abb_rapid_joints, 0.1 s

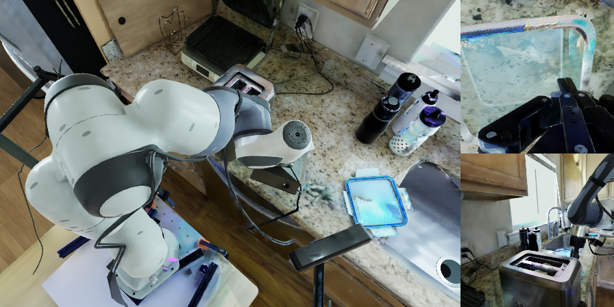R joints -9 -1 -10 -148 30 149 -64, 442 -126 84, 16 19 -97, -33 94 13, 0. Camera 40 -292 984, 34 29 -90, 64 -77 -1
MoveAbsJ [-9.0,-1.2,-10.4,-147.9,29.7,148.9,-63.6], vmax, fine, tool0;
g_MoveTo 0.0;

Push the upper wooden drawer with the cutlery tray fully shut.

MoveAbsJ [-11.0,-7.6,-11.1,-145.8,21.9,140.5,-56.8], vmax, fine, tool0;
g_MoveTo 0.3;
